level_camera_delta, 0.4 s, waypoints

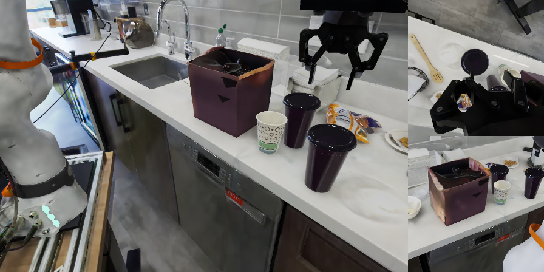R 245 196 472, 1 100 1, -84 1 54, 67. Camera 478, -2 55 83, 100 4 0

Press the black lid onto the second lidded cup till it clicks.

R485494497499500503499
